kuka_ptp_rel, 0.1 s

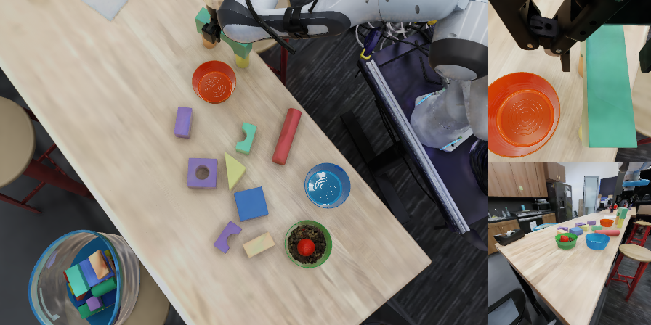R joints -24 16 -23 -101 8 117 9, 449 -448 145, 0 0 -100, -86 -51 0, 70. Camera 668 71 1243, -9 -17 -98, -88 47 0

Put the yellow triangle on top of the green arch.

PTP_REL {A1 0.38, A2 -0.91, A3 -0.11, A4 0.96, A5 -0.51, A6 -1.72, A7 2.16}
GRIP(70.1)
